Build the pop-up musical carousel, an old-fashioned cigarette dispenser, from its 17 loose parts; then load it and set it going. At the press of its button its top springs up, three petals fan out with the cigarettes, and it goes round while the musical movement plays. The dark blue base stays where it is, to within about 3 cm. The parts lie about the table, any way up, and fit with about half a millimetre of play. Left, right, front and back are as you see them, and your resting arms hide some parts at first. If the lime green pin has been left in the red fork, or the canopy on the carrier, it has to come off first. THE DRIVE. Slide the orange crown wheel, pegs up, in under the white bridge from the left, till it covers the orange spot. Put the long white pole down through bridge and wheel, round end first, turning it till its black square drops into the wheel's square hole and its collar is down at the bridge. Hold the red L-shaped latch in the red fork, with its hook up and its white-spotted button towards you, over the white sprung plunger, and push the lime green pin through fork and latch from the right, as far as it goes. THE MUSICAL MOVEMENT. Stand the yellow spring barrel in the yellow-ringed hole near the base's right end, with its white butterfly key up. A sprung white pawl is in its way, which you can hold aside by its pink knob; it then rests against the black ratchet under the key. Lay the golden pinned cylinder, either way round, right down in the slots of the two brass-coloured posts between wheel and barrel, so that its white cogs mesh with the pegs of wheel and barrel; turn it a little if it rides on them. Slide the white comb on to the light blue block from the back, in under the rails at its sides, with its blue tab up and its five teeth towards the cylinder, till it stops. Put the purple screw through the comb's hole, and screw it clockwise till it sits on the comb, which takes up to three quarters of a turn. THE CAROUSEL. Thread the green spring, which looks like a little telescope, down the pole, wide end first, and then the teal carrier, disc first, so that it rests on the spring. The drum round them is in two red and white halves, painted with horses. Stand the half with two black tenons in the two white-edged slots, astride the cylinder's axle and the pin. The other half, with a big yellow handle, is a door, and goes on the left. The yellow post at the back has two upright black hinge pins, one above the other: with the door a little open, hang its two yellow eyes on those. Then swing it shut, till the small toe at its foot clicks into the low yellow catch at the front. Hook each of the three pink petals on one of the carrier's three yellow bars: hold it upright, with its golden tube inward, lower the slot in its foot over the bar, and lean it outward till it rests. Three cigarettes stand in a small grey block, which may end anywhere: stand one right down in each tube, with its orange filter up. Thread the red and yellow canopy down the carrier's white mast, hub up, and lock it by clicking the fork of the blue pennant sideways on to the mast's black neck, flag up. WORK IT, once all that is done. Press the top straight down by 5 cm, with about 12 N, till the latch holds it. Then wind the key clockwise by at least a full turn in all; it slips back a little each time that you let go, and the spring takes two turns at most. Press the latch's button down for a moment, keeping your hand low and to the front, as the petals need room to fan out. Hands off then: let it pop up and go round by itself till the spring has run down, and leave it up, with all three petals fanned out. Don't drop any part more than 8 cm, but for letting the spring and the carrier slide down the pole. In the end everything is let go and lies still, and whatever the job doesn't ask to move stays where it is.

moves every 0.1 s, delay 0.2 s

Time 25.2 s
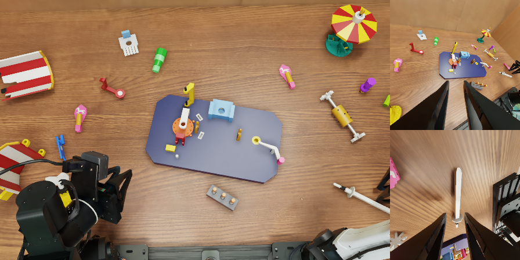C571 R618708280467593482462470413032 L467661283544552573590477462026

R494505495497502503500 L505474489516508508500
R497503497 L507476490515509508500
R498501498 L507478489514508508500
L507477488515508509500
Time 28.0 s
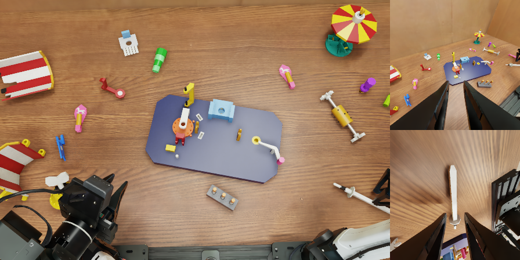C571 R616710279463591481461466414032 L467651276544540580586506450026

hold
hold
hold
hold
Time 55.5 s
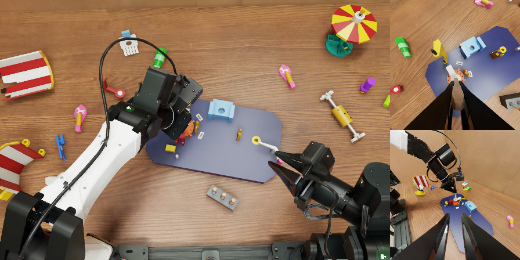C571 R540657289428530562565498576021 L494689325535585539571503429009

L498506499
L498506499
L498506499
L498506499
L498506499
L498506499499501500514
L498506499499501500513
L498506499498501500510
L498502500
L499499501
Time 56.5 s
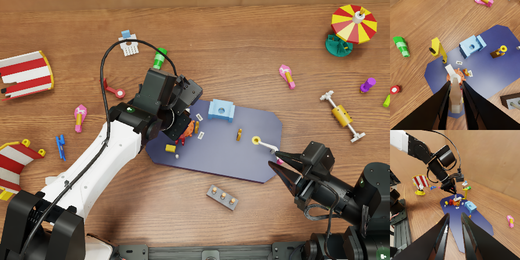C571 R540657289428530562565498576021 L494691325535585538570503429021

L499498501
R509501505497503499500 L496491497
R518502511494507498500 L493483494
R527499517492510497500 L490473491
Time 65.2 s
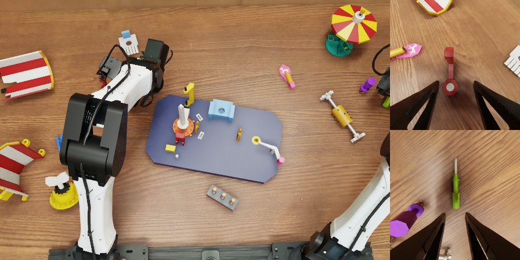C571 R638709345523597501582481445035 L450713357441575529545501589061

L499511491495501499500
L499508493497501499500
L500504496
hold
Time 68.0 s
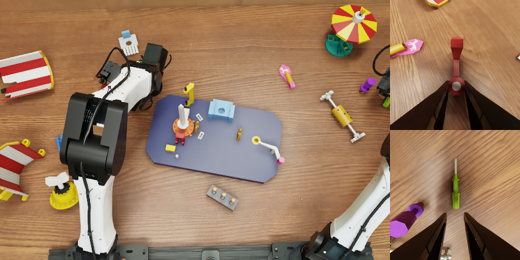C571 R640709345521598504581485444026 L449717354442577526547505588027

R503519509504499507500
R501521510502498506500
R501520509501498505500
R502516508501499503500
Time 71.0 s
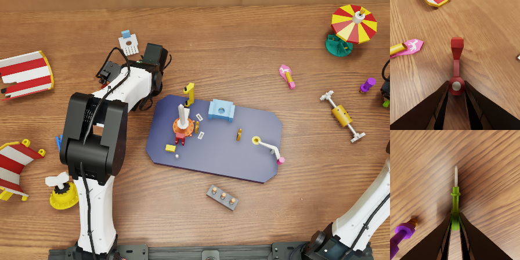C571 R643718348513599511582496443013 L449717354442577526547505588027

hold
hold
R500491500 L500490500
R500482499 L500481500
R495467499500498500500 L504464499501502500490
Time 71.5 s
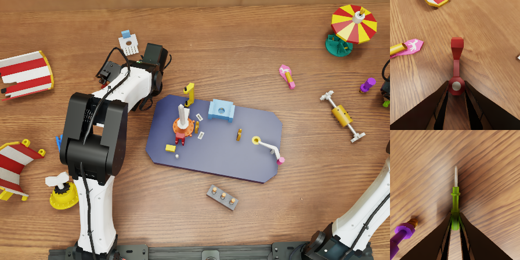C571 R643717349513599511582496443013 L449717354442578525547506588027

R491456500501496499500 L508449501503504499490
R482452499503491498500 L515450496504509497490
R474448498505487496500 L520460490503514496490
R467448496505484496500 L523475480499517497490
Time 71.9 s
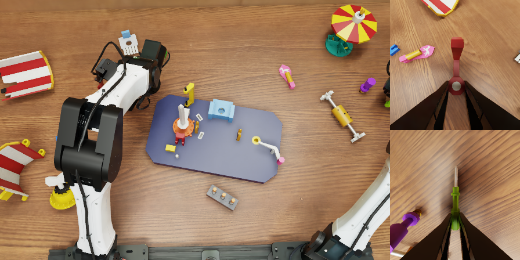C571 R641712346510599507584496445013 L449705352443578526548506587027

R457458492502481497500 L525490473495519498490
R454469487500480498500 L526496471494520498490
R457478485499482498500 L523498473495519498490
R457480484500481498500 L524498473495520498490
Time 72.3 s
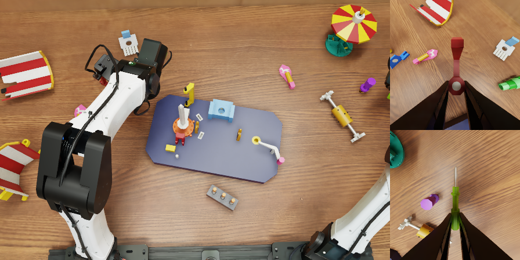C571 R632699346512598514591494459013 L455697344450580534562505578027

R456480484501480497500 L525499471495521499490
R461482487501482497500 L523501475495519499490
R459483487501482497500 L524501475496519499490
R457486485501481497500 L524502472496520498490
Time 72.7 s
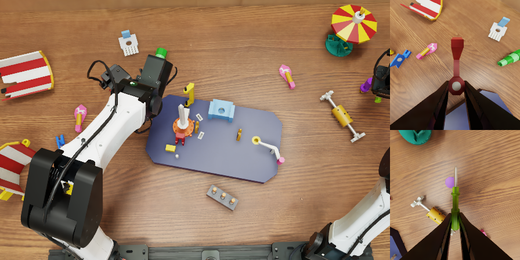C571 R620694342511598515597493477013 L461695335459582540576506565027

R461489485501483498500 L522503474496518499490
R460488485501482498500 L523503474497519499490
R459490483501481497500 L524504473497521499490
R462492484501483498500 L521505474496519499490
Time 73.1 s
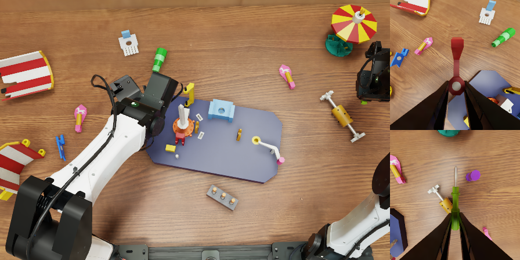C571 R609692339510598518599491494013 L466693327468583545586506550027

R461492484501482497500 L522504474497519499490
R460493483501481497500 L524506472497520499490
R464494483501483497500 L521507475496518499490
R463494483501483497500 L522506475497519499490
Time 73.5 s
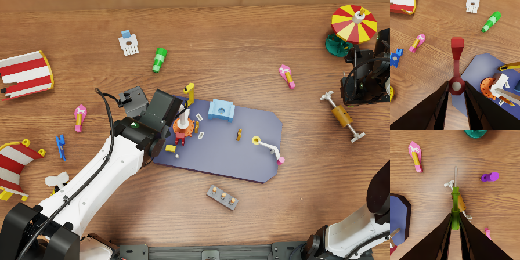C571 R597690336508598520599489513013 L472693318478584549594506533027

R461495481501482497500 L523507472497520500490
R465497482501484497500 L521508474497518500490
R464497482502483497500 L521509474497519499490
R463498481501482497500 L521512471497520500490
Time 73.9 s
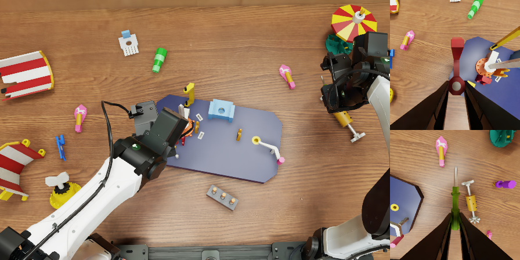C571 R585689333506597523594487531013 L477693310488585551599505514027

R467498481501484497500 L520511473497518500490
R466498481501484497500 L520513475498517500490
R464499480501483496500 L519516475498517500490
R468500481501484496500 L516516477498515500490
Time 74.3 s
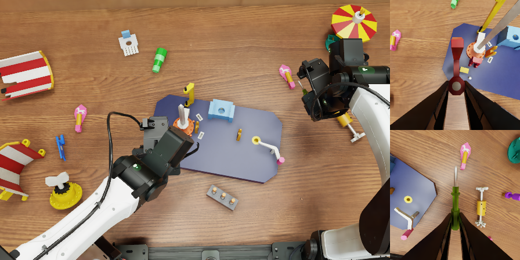C571 R575688330503597525587485546013 L482694302498585552600505497027

R467501481502484496500 L513515481498513500490
R466502480502483496500 L512514484498511500490
R471502481501485496500 L510513486498510500490
R471502480502484496500 L509515490498508500490
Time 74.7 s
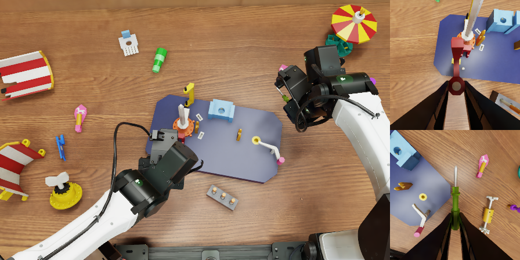C571 R562689326500596527577483562013 L486698296505585552599504484027

R468503480502483496500 L509517494498507500490
R471503481502485496500 L507517494498506501490
R471505481502485496500 L504521497497505502490
R470507480502484496500 L503525500496503502490
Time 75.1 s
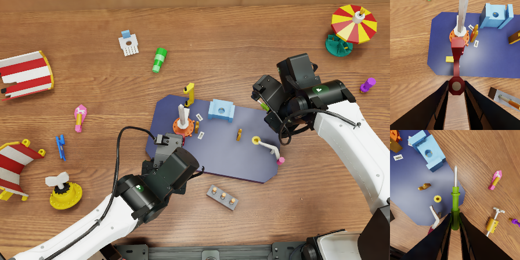C571 R550689323496596528564481575013 L488700296509584553598503478027

R474506480502485496500 L501524500496502503490
R473509481502485496500 L499519497496502503490
R472512481503484496500 L498514496497501502490
R474513481502485496500 L498511497497501501490
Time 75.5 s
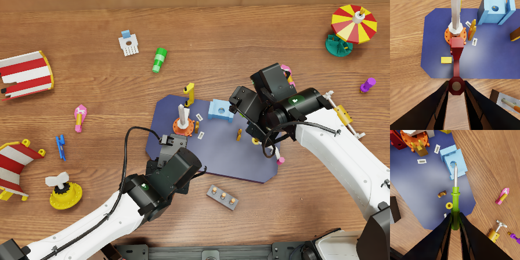C571 R539691319493595529550478584013 L490704296510585552597503476027

R476519480501485495500 L498511496497501501490
R475525481501485494500 L498510496497501501490
R475529480500485494500 L499510496497501502490
R480531480499487493500 L499508497497500501490
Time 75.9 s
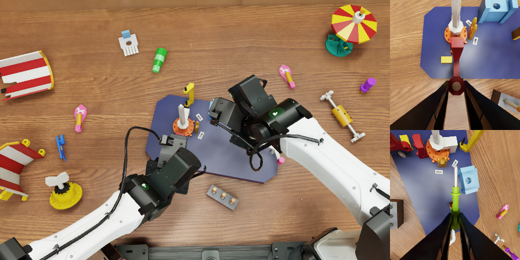C571 R527693317487594532535474590013 L489704296510585552597503475027

R486527482499489494500 L499506498
R495520486499493494500 L500502499
R503515488499497495500
R506511491500499496500
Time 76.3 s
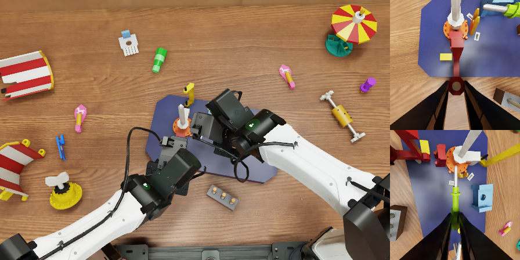C571 R519699314485594531522473594013 L489706295510586550597503475027

R507510491499499496500
R507509490499499496500
R506509490499499496500
R505507492499499497500
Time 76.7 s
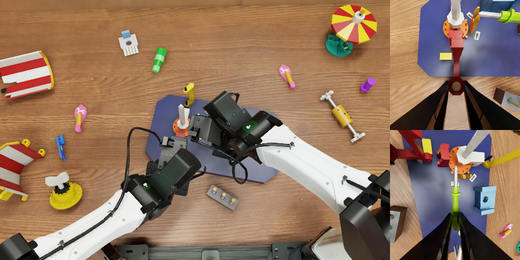C571 R520700313486594531522473594013 L489706295510586549597504475027

R503502496
R502500499
hold
hold
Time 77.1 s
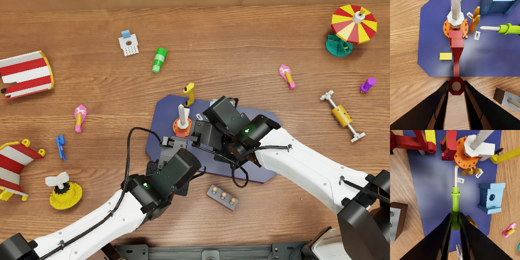C571 R521702311488595530520473594013 L489706295510586549597504475027

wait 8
R500507499494499501500
R500514498488498502500
R499515499487498503500
R496516502487498504500
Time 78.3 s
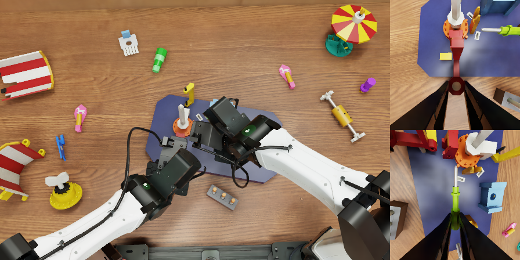C571 R522703310489596526519476595013 L489706295510586549597503475027

R491511505489498505500
R490508506489498506500
R490508506490498505500
R491506506492498505500
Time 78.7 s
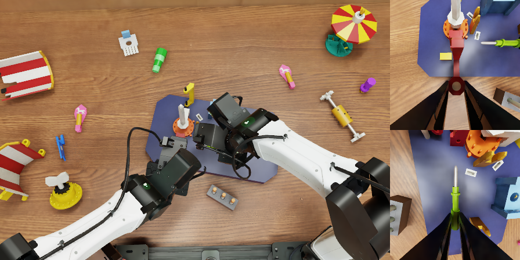C571 R523708309488598513518489598013 L489706295510586549597503475027

R491506506495499505500
R491506507497499504500
R492507507498500503500
R493508508498500503500
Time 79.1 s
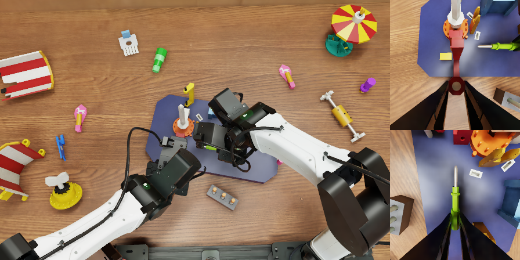C571 R523710308486599508516495599013 L489706295510586549597503475027

R494506507498501503500
R494505506498501502500
R495504506
R495504506
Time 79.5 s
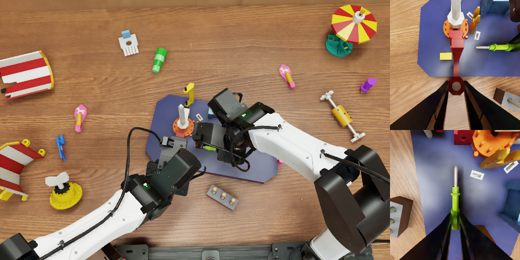C571 R522711309485599507516495599013 L489706295510586549597503475027

R495504507
R495504507
R495501507
R495498506
R497499503
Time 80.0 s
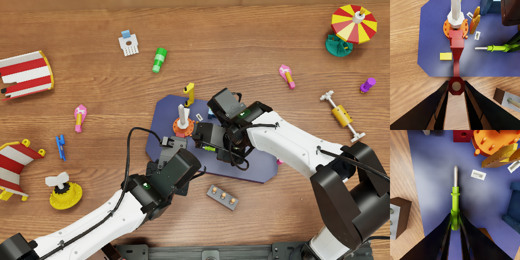C571 R522712309485599506516497599013 L489706295510586549597503475027

hold
hold
hold
R501501501500499501516
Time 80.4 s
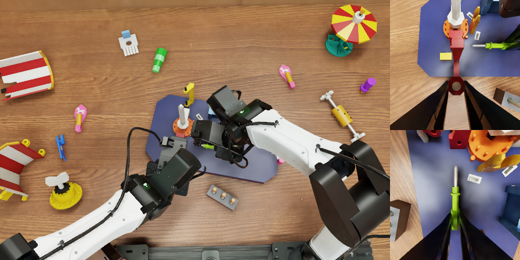C571 R521712310484598506516497599013 L489706295510586549597503475027

R501501501500499501516
R501500500501499508510
R500499499503499515500
R504501492502499519500
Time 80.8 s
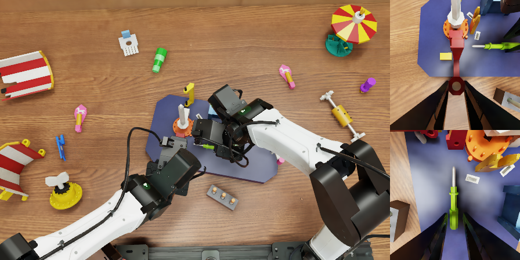C571 R520712313480598508517495598029 L489706295510586549597503475027

R504498486501498521500
R502496486501497523500
R502498484500497523500
R504502483499498522500
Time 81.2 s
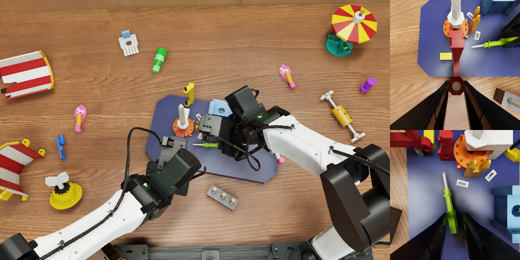C571 R520712315458589515519493598029 L489706295510586549597503475027

R506505482499498521500
R508509480498499520500
R510512479496500519500
R511516477493500511500
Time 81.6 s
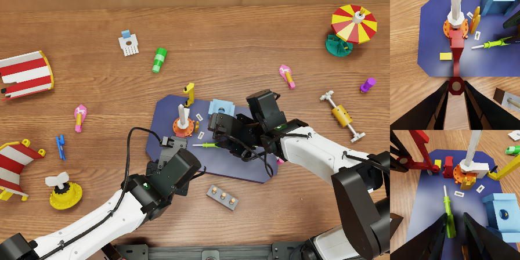C571 R517708316432571520519490598029 L489706295510586549597503475027

R512520477490501503500
R512523478489502498500
R512525480490503496500
R511525480490503495500
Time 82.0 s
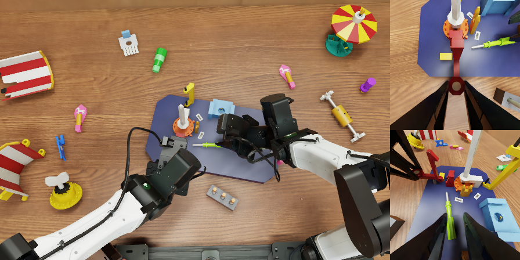C571 R518706316423560521518489598029 L489706295510586549597503475027

R511525480490503495500
R511525482490503494500
R511524482490503494500
R505510492496501498500
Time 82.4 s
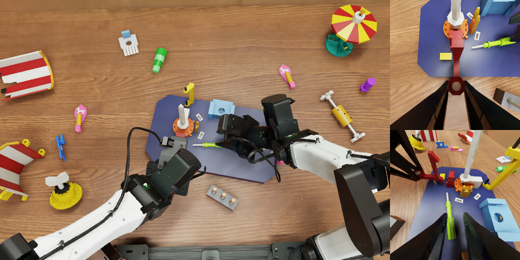C571 R518706316422559521518489598029 L489706295510586549597503475027

R499497502502499502500
R499497501500498497500
R499499499499498492500
R498497501500497488500
R499497503501497486500
R500497504503496483500
